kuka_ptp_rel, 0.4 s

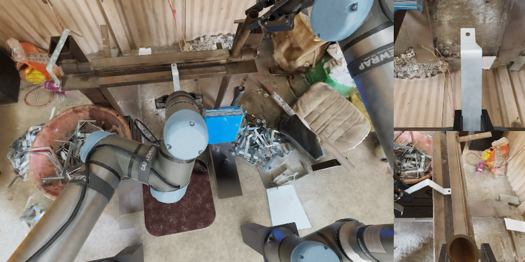R joints -79 -100 -68 -80 125 -72, 617 -195 941, 22 64 -74, 97 -9 22, 31. L joints -116 -93 -108 -27 107 161, 540 1 748, 67 0 -74, 1 100 0, 18. Camera 228 23 1286, 33 -11 -94, -16 -99 6

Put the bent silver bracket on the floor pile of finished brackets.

R: PTP_REL {A1 -0.18, A2 -1.40, A3 2.37, A4 -2.28, A5 0.25, A6 -0.12}
R: GRIP(31.5)
L: PTP_REL {A1 0.17, A2 0.44, A3 0.76, A4 -2.42, A5 -0.63, A6 -0.17}
L: GRIP(0.3)
